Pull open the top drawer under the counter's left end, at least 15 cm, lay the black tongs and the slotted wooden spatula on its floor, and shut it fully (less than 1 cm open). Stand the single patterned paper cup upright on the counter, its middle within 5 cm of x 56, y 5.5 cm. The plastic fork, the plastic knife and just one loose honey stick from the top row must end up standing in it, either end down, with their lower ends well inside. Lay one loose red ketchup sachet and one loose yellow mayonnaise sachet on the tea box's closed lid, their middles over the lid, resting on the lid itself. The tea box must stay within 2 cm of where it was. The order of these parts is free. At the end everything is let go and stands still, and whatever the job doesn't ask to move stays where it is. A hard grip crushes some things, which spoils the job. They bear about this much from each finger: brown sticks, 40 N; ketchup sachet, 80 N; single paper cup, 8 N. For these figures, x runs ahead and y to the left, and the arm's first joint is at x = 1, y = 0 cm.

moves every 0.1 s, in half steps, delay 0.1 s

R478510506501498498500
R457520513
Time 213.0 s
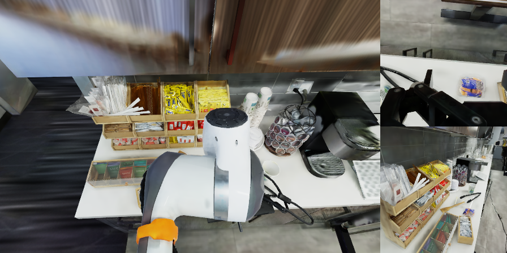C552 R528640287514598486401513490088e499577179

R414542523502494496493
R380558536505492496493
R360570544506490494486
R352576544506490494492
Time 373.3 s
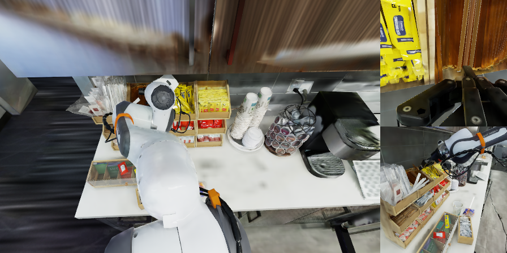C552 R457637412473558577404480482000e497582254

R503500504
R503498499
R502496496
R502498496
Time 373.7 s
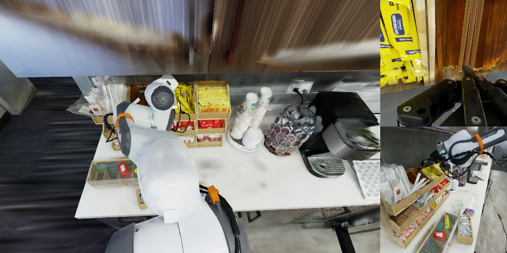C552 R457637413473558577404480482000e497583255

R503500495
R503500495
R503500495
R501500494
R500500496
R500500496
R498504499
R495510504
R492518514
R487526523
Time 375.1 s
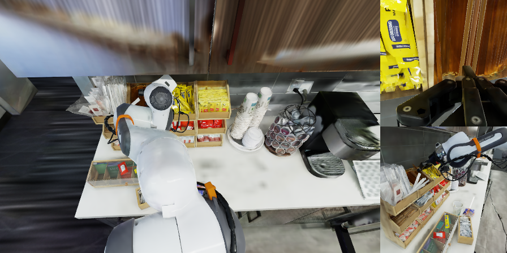C552 R456641415474559576404481482000e496584257

R491514534
R493510530
R494508528
R493508526
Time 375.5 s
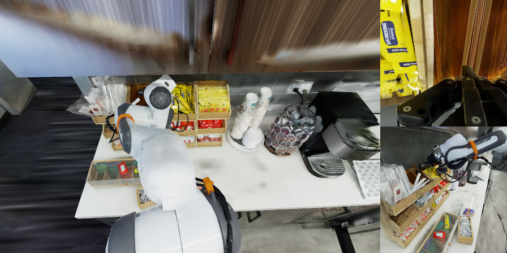C552 R455643418474559576404481482000e495586260

R495506522
R497506519
R498504517
R499504515
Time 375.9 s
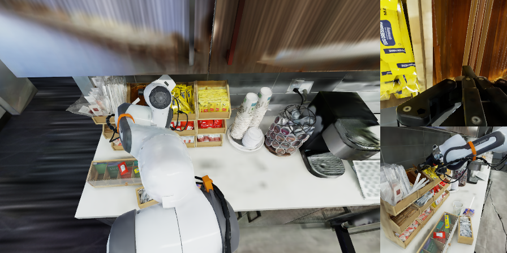C552 R455643419474559576404480482000e495587261

R497502514501500503516
R499502511502500501516
R499502506502500501513
hold
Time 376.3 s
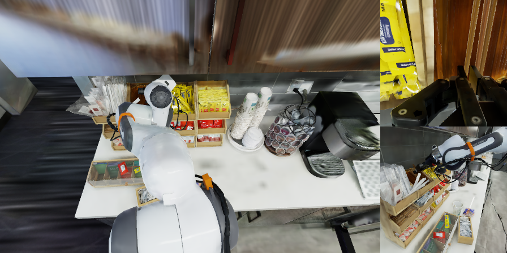C552 R455644421474558577404480482016e495588263

hold
R496498498
R497496496
R497496496
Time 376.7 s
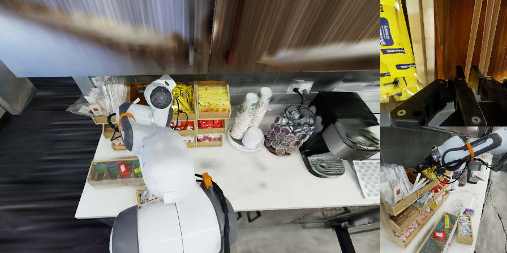C552 R455644421474558577404480482016e495589263

hold
hold
R502500496
R504500497
R504500497
R504500497
R504500497
R502500496
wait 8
R501502498
R500506500
R500506500
R500506500
R500504500500500500484
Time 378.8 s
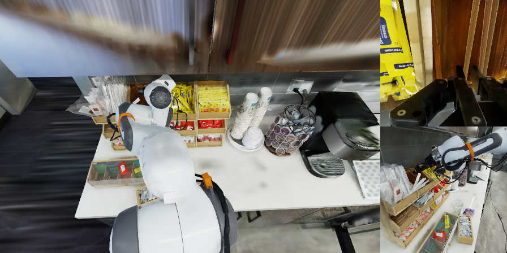C552 R454644421473558577404480482016e495589263

R499504502500500500484
R499504502500500500487
R499502502500500500495
R499502502500500500495
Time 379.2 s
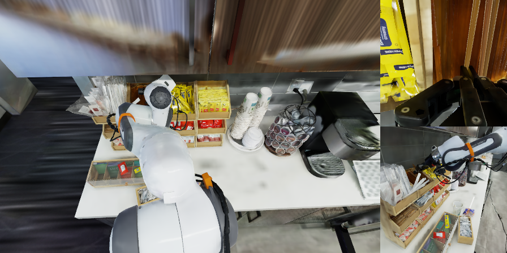C552 R454644421473558577404480482005e495589263

R499502502500500500495
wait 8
R502494501503502499495
R503488499506504497495
R505472498513508493495
R507458495518510492495
R511438488524510490495
R515418481529508489495
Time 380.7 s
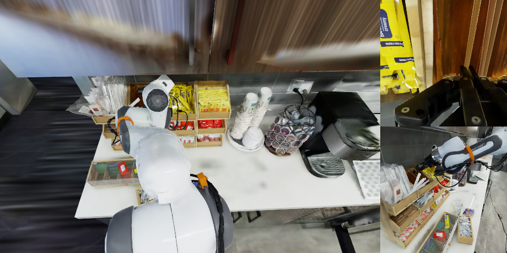C552 R455641422478553582402486483005e492588262

R522408469531504485495
R525406454532500483495
R528432420515496485495
R529460388500494488495
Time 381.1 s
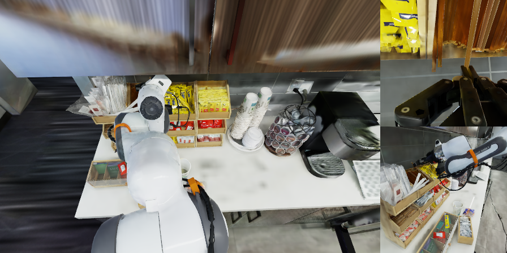C552 R456629419482540590402497481005e491585257

R529484381489492491495
R527494385484492491495
R525504400482492490495
R525510413481494489495
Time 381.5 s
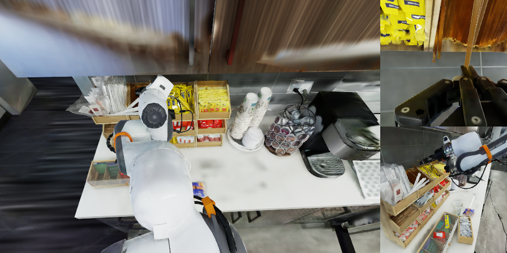C552 R459627406479544587403499478005e495578247

R536520422474492490495
R548528426470488488495
R569538424460480485495
R585546424454474484495
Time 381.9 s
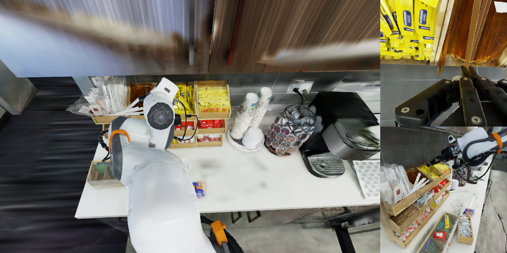C552 R464631398478554581403500474005e497575239

R592552416450468486495
R590554410450464491495
R570554397455452503495
R550554388460444515495
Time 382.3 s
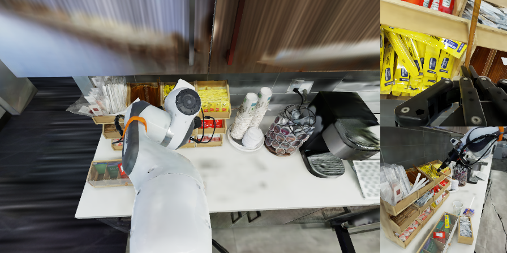C552 R479642386473575561408499461005e498573233

R519548383475434532495
R495542381490428547495
R475532397515430556495
R465526414532438561495
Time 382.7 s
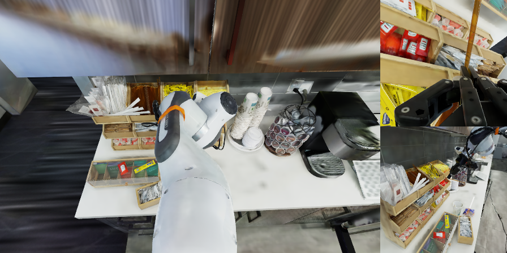C552 R484654367443574534430477432005e501573231

R465522440552450563495
R470522459561458563495
R480520475571468562495
R489518487575474559495
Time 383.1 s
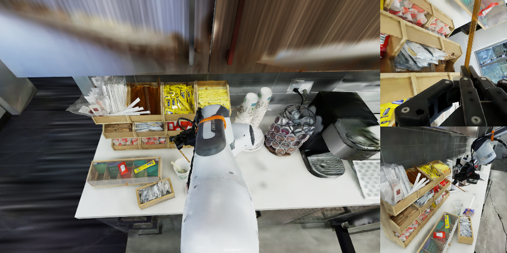C552 R480660358419549532453477415005e506574234

R496510500568482551495
R501500507558488543495
R499486513541494529495
R500474516526498519495
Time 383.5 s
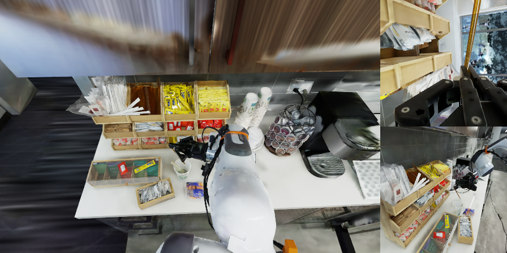C552 R479666355408520533465493407005e514578243

R500464516517498511495
R500456516513500509495
R502456517511500509495
R501460514511500509495
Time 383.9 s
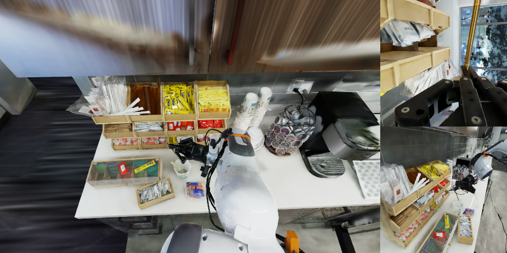C552 R479667355407515534466497406005e516579245

R503470511509500505495
R503482506505500503495
R504492502
hold
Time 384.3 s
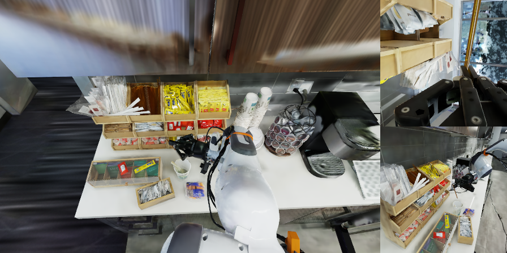C552 R479662357407511534466500406005e516580245

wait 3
R498512499
R497524501
R496546500
R495566502
R497584501
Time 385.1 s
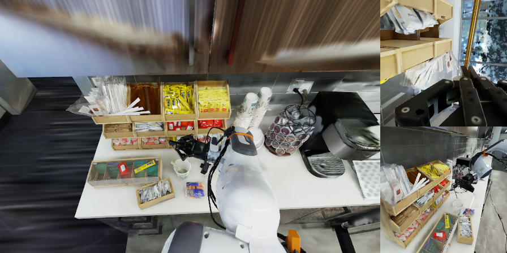C552 R479664357406510534466500406005e517580246

R502596501
R506602501
R511604501
R510600503
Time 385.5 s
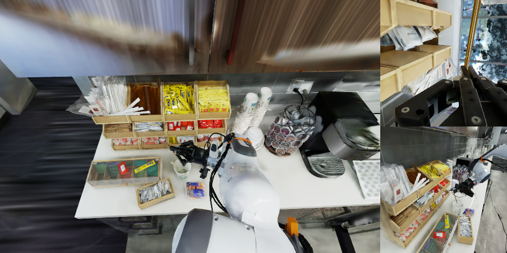C552 R480675356406508534466500406005e521584251

R509596505498500495495
R508584507499498493495
R505576507498498492495
R503564506498496492495
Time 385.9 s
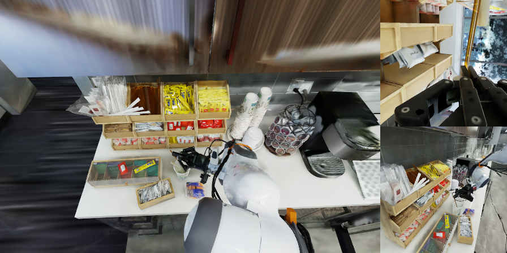C552 R482687355407506536464499407005e525589257

R502554505498496492495
R500540504499496490495
R497532505499496490495
R495526504499494490495
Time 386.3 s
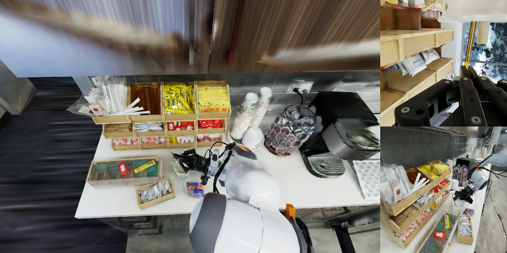C552 R483690356407506536464499407005e527592259

R496522503497494489495
R496522503497496489495
R496524503496496491495
R496520503497496494495
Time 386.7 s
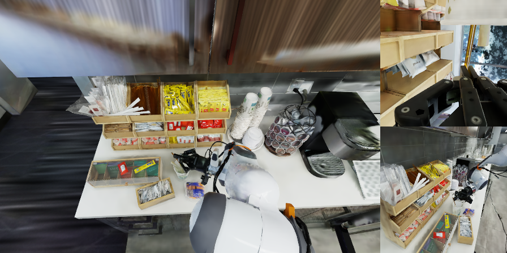C552 R483692356407508535464500407005e527592260

R497512501
R499508502
hold
hold
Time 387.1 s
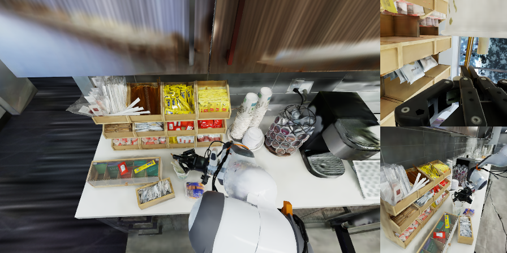C552 R482694356406510534466501406005e527593261

hold
hold
hold
hold
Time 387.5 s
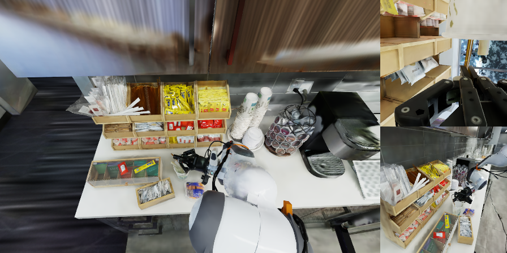C552 R482694356407510534466500406005e527593261

hold
hold
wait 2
R500496500500500500517
R500496500500500500517
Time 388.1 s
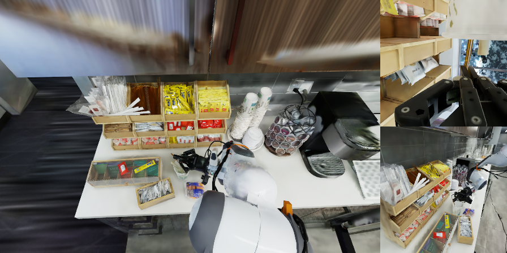C552 R482694356407510534466500406005e527593261

R500496500500500500516
R499496497500500500506
R499498497
hold
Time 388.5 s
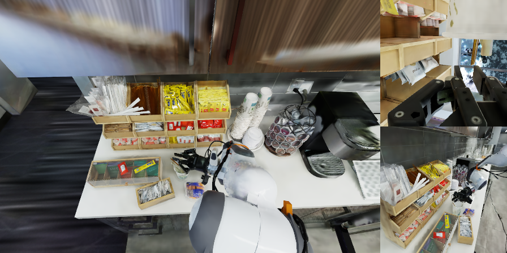C552 R482694356407510534466500406022e527593261

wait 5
R510492494
R521488491
R547476480
R573462472
R596440462500502500500
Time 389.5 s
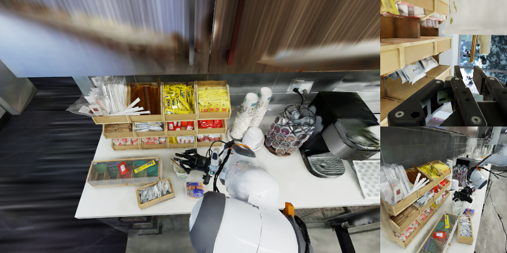C552 R486692355406512533466500406022e528592258

R610424458
R609406455494502485523
R603394454489500471523
R587384459483500452540
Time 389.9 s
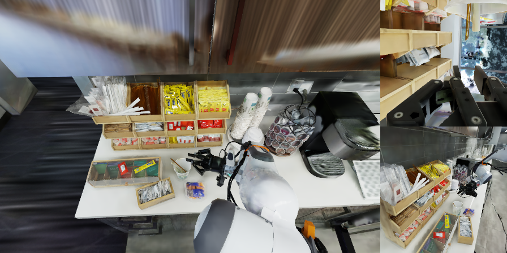C552 R501684350407516534465499406029e527587252

R571374462480498441540
R555392471482500442540
R541416479484502450535
R524456490491504467525
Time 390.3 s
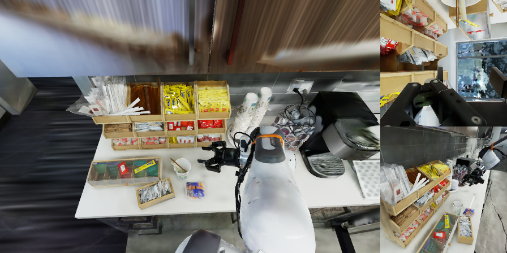C552 R513667345414542529467499406068e518577238

R513488498495504484516
R508512502498504495506
R505522503
R505522503
